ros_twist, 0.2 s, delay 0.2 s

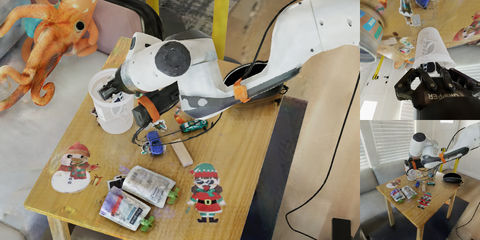R 810 17 125, 52 -39 -76, 60 80 0, 45. Camera 488 948 1195, 10 -62 -78, -99 -16 0

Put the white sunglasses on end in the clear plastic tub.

twist: {linear: {x: 0.001, y: 0.000, z: 0.004}, angular: {x: 0.00, y: 0.00, z: 0.00}}
gripper: {position: 0.005}
